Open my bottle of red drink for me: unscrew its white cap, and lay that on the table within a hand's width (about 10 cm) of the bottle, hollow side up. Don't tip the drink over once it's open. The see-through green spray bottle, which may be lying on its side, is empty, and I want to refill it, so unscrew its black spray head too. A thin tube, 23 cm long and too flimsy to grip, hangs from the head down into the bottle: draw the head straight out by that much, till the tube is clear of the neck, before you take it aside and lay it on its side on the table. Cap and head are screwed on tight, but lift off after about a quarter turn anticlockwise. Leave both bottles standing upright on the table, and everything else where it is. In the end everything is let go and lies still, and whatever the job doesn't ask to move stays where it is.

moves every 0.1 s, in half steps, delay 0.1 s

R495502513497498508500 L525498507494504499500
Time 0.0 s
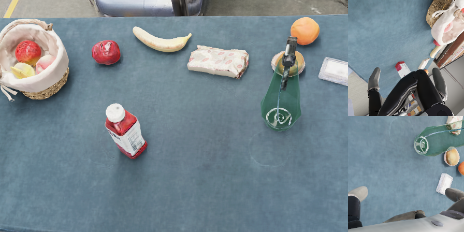C558 R564671329475584548503450587104e568600250 L357670350564568537504449586103e333603274

R493504525496498519500 L550494514489510495500
R492504535496496521482 L567492520485514494460
R490506537495496523482 L567492522485514494460
R491506539495496523494 L569492522485514496476
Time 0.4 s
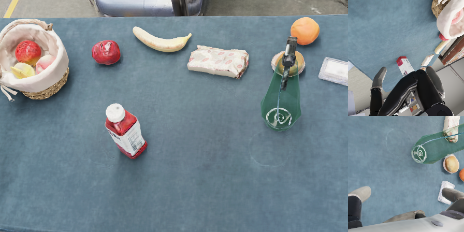C558 R562672334462580546508454588092e568599253 L367669352568568527508456589071e334598278

R493506539494496521500 L569492522485512496495
R493506541494496521500 L569492522487512493500
R491506541495496523500 L569492522487514493500
R491506541495498523500 L569492522487512495500
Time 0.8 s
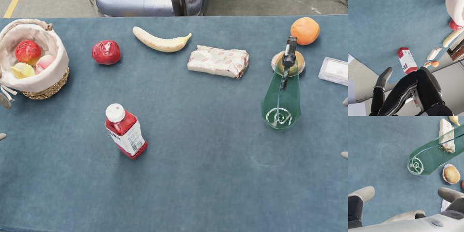C558 R560673342447574541513459590087e568599258 L381668357573567514515465592056e336592286

R491508541494498521500 L571490524487512495500
R491508543494496521500 L573492521487512493500
R493508543495496523500 L571492522489512495500
R493508543493496523500 L571492522489512495500
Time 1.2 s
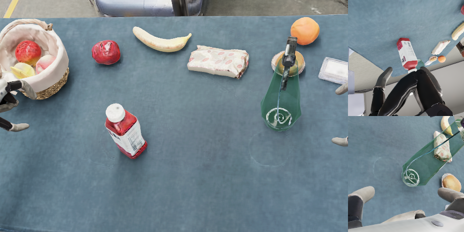C558 R558674350434565538519466592087e567600264 L395667361576565502521472594056e340588293

R493510541492498521500 L571492524489512495500
R493510539494498521500 L573492521489510495500
R490510537495496523500 L571492522491510495500
R493510539492496521500 L573492521491510495500
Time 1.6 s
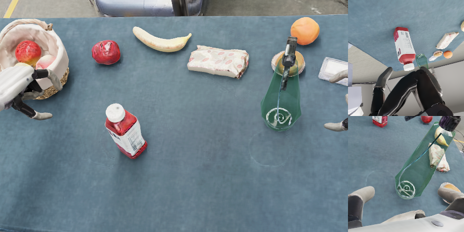C558 R557675358422553534523474594087e565603270 L409665366578562492527478594056e345585300

R497508525495498509500 L544494513494506497500
R496506521497498510500 L546494513494508497500
R493506525494498521500 L556496517492508497500
R490508531494498521500 L575490523493510495500
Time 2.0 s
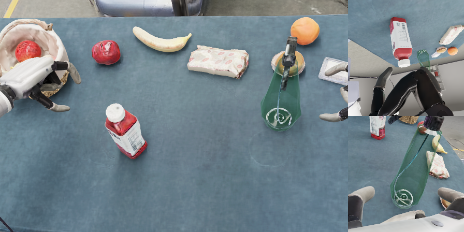C558 R556676364415543531525481595087e563607275 L420664369579560485532483593056e351584305

R487508528494498521500 L575492519491510495500
R487508524492498521500 L573492520491510495500
R486508522492498519500 L575490519491510495500
R488506516496498515500 L573492520494510497500
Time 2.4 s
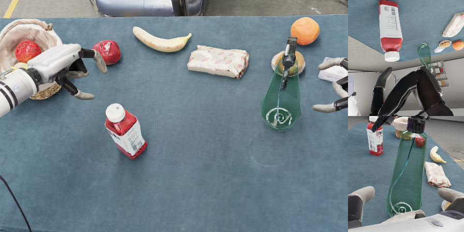C558 R553677369409529529527490596087e560613279 L434663374579556476537486592056e358583312

R487506508497498512500 L575492517494510497500
R487504506497498512500 L575492517491510495500
R490502503499498506500 L574492515491512495500
R496500500 L574492515494512497500
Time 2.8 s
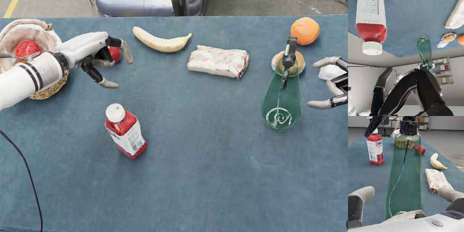C558 R551678371406520528528495596087e557617281 L448661378579552468543490590056e366584317

L576494513494512497500
L574492511493510495500
L563494509496510497500
L553496506496510497500
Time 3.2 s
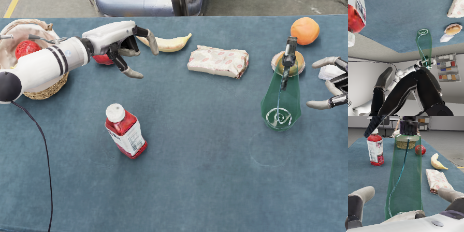C558 R551678371406520528528495596087e557617281 L462659382578548461548492587056e374587321

L543498503496508498500
L530500500498506500500
L526496499498506498500
L522498499498504498500
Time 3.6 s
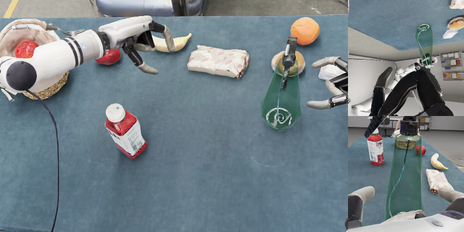C558 R551678371406521528527495596087e557617281 L470659383577547456552494585056e378591323

L518500498498504498500
L518500498498504498500
L516500498498504498500
L516500498498504498500
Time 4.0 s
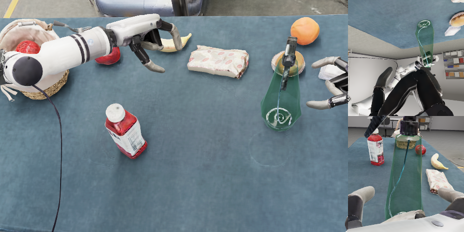C558 R551678371406521528527495596087e557617281 L474658383576545453555494584056e379594323

L516500498
L508500499
hold
hold
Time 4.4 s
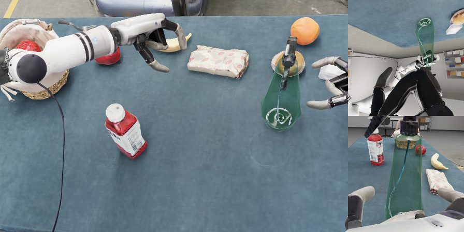C558 R551678371406521528527495596087e557617281 L476658383576544452556494583056e380596323

hold
R483502506
R463502510
R454498516
R457494515
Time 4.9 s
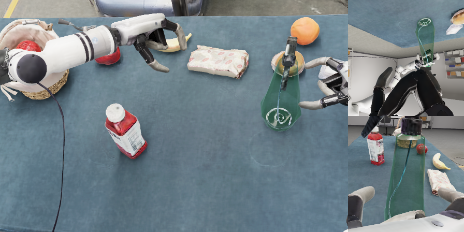C558 R546679372406522527526494596087e557615282 L476658383576544452556494583056e380596323

R475496509
R479496509
R481498510
R481498508
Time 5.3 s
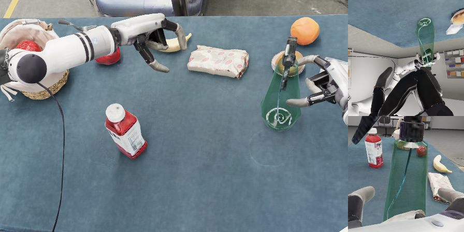C558 R540678374406521527527494596087e558613283 L476658383576544452556494583056e380596323

R493498505500502502460
R500498502500502502460
R502498502500502500460
R502498502500502500460
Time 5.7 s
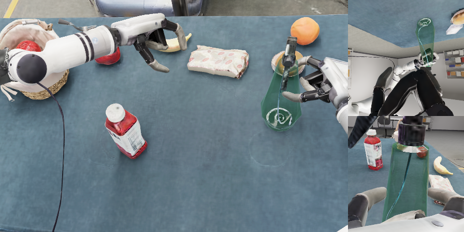C558 R538678374406521527527495596055e557612283 L476658383576544452556494583056e380596323

R502498502500502502460
R502498502500500502460
R502490502
R500480500
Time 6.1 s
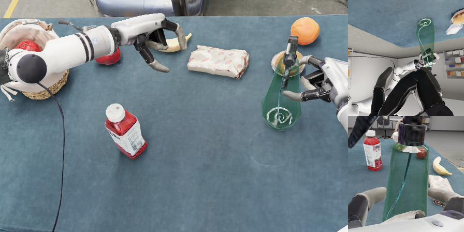C558 R538678375406520528527495596055e558612283 L476658383576544452556494583056e380596323

R500474500
R500472502
R500484502
R500492502
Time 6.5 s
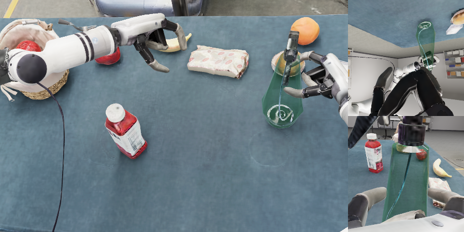C558 R538674374406521527527495596055e559608283 L476658383576544452556494583056e380596323

hold
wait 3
R484496500
R470494500498498500490
R461482495496492502490
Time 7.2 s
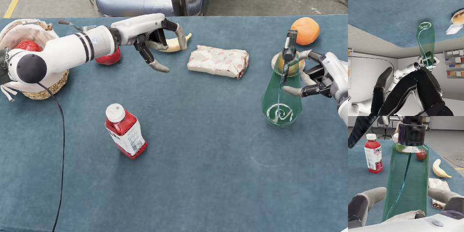C558 R537673374406521527527495596055e559606283 L476658383576544452556494583056e380596323

R465472494496490502490
R449480496498488502490
R433494498498488500490
R439498499498490500490
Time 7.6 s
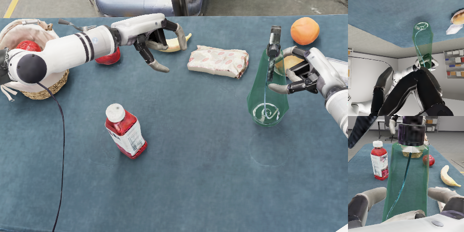C558 R528669374404520520520497598055e559601284 L476658383576544452556494583056e380596323

R442500503500492502490
R436506504502492500490
R430508500500492502490
R428508503498492502490
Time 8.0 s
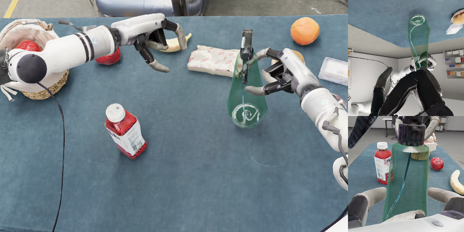C558 R515670374403521514514496599055e557602287 L476658383576544452556494583056e380596323

R428512505500492502490
R430512502500492502490
R440514501500492502490
R448514502500492502490
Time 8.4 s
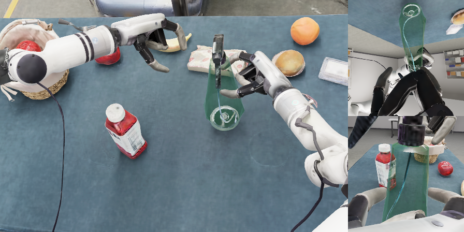C558 R502672375403521509509496600055e554605290 L476658383576544452556494583056e380596323

R456514501500494500490
R464512502500496500490
R472508501500496500490
R478510501502496500490
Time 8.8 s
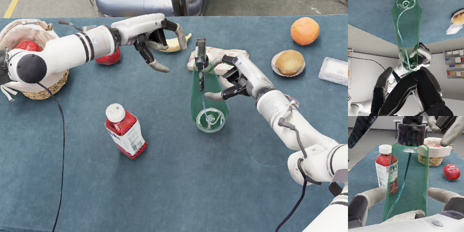C558 R494674375402520505505496600055e552608293 L476658383576544452556494583056e380596323

R486510502502496500490
R486510500
R488510501500496498490
R486512500500494500490
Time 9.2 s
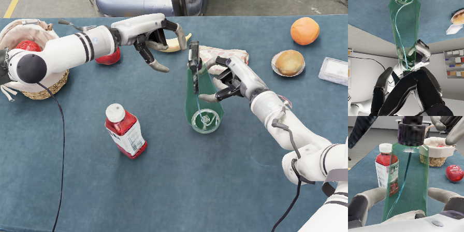C558 R491676375402520503503495600055e550610294 L476658383576544452556494583056e380596323

R488512499
R492510499
R496504498
hold
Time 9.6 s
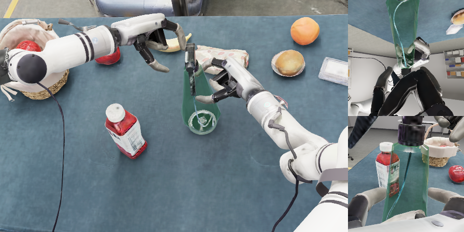C558 R489677376402520501501495600055e549611295 L476658383576544452556494583056e380596323

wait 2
L517498490
L532496482
L526494485
L519496490500498500500
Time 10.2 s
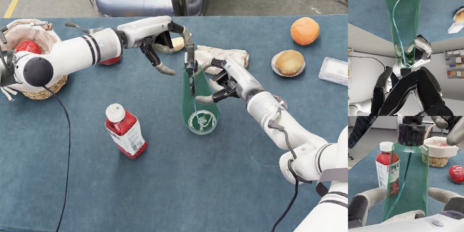C558 R489678376402520501500495600055e549612295 L480658380576544451556495583056e384593324

L517498490
L523496487
L513498494
L511498495
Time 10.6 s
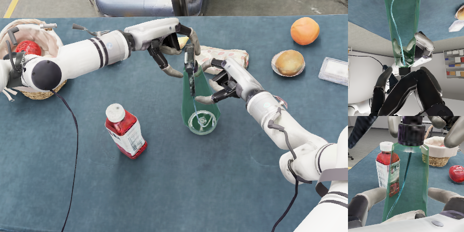C558 R489678376402520501500495600055e549612295 L484658378576544452555495583056e389589324

L511500493
L513498490
L511498493
L509498495
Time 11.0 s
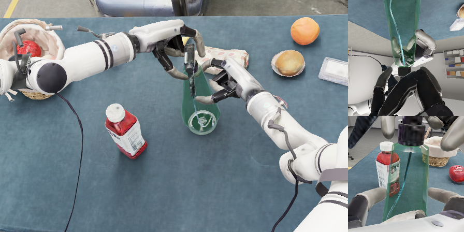C558 R489678376402520501500495600055e549612295 L486658376576544452555495583056e391587324

L504500498500500500460
L500500500500500500460
L498500500500500500473
L498498504502498500479
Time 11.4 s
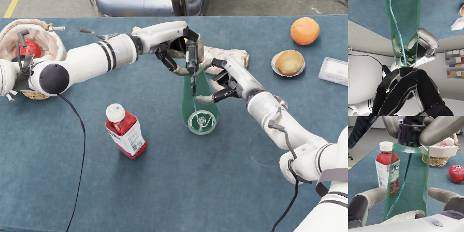C558 R489678376402520502501495600055e549612295 L487658375576543452556495583025e393587324

L498498504502498500479
L498498504502500500479
L498498504
hold
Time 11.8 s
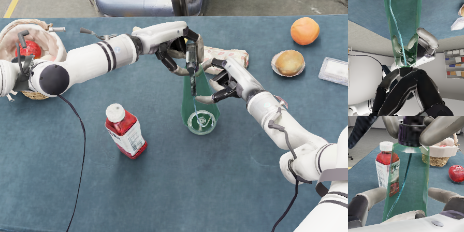C558 R489678376402520502501495600055e549612295 L487658375576543452556495583025e393587324

hold
hold
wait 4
R500500500500508500490 L498498502500490500490
R500500498500518500490 L498498502500482500490
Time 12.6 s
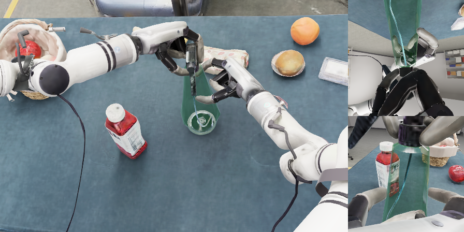C558 R489678376402520502501495600055e549612295 L487658375576544452556495583025e392587324

R500498498498530502490 L500496504500474500490
R500498498498536504490 L501496506500468500490
R498496496497538508490 L498496504500466500490
R498498496499538506490 L498496504500464500490
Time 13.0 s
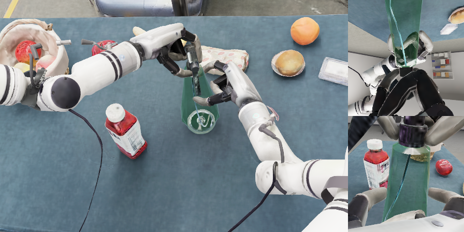C558 R489678375405523522521493598055e550615292 L487658375583544467539496592025e404579322

R498500496499538506490 L498498504500464500490
R498500496498540504490 L498498502502466500490
R498502496498538504490 L496500500502466500490
R496502497498538504490 L496500500500466500490
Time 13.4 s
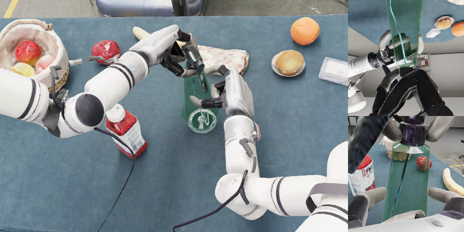C558 R489677375414522546546493589055e544624292 L487657375589544487516495599025e416576319

R498502498498538504490 L498500500500466500490
R498500498498540504490 L500500500500466500490
R498502498498536502490 L500500498500470500490
R496502498500532502490 L498502496500472500490
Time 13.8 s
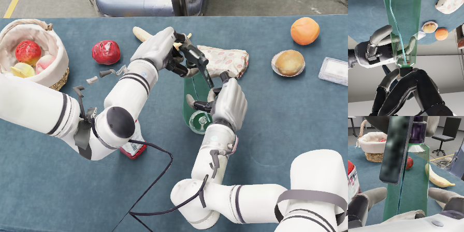C558 R488677375429521567568495573055e533634293 L487657376589544509493495600025e426577315

R498502498500518502490 L498498496500484500490
L499496494
Re495488513 L502484496
Re496486515 L502472496
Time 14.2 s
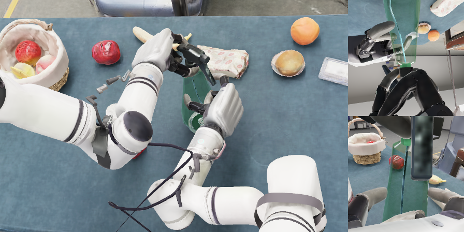C558 R488677374436520574575495566055e525638294 L487656376588544518483495598025e430578312

L500454498
L502440496
L502430498
L503428496
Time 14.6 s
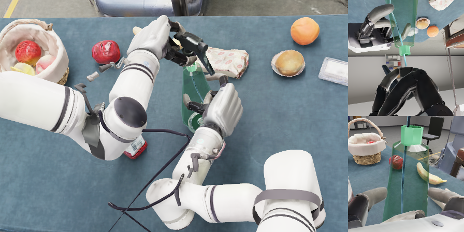C558 R488677374436520574575495566055e525637296 L487646376588544518483494598025e427571312

L502428496
Re495488513 L503458494
Re496486515 L503458496
L503446494
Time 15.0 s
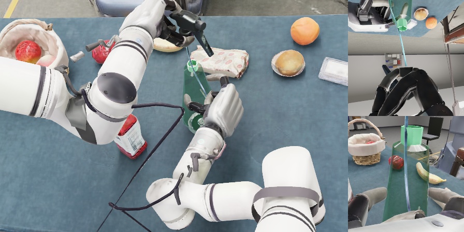C558 R488678374436520574575496566055e525636297 L487634376588544518483494598025e423563310

L506422497
L503452496
L503454496
L501444494
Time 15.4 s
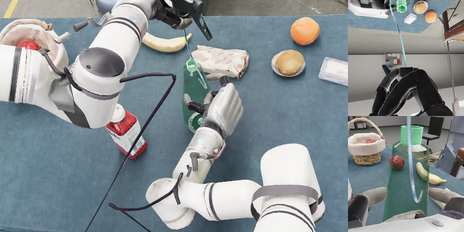C558 R488678374436520574575495566055e524635297 L487622376588544518483494598025e419558307

L506422497
Re495488511 L503452496
Re495488513 L503454496
L501452494
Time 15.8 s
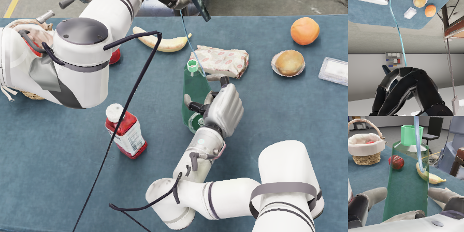C558 R488678374436520574575496566055e524634298 L487610376588544518483494598025e416553305

L504442498
L503458496
L503476496
L503480496
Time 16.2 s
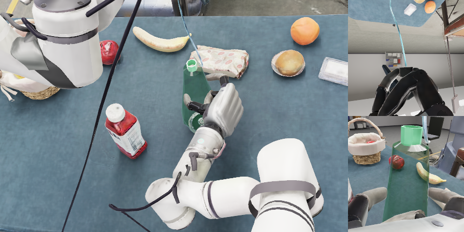C558 R488678374436520574575495566055e524634299 L487601376588544518483494598025e414551304

L502480496
L503478496
Re495490511 L503484494
Re495488511 L503486494
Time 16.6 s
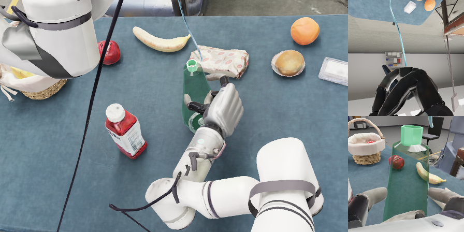C558 R488678374436520574575495566055e524633299 L487597376588544518483495598025e414550303

L503486496
L504486498
L503488496
L502494496
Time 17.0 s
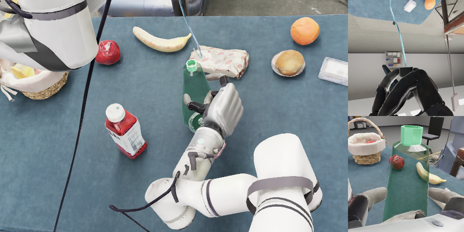C558 R488678374436520574575495566055e523632300 L487594376588544518483495598025e414549302

L502498496
L503502496
L503502496
L503502496
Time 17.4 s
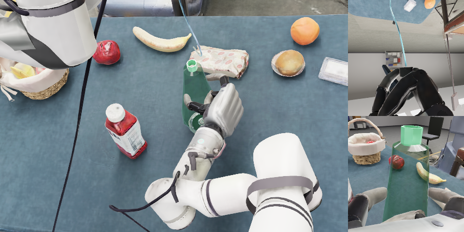C558 R488678374436520574575495566055e523632300 L487593376588544518483495598025e414549302

L503502496
L502502496
hold
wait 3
R500500500500500500537 L486516498499502510490
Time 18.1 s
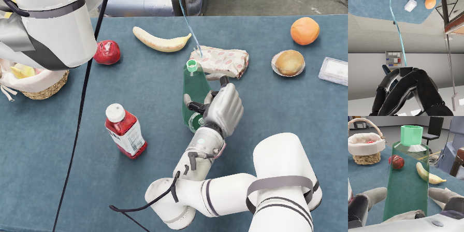C558 R488678374436520574575495566055e523632300 L487593376588544517483495598025e414549302

R500500500500500500537 L471534495500504520490
R500500500500500500527 L453546498499504524490
R500500500500500500506 L444548501499504526490
L448540502501504522490
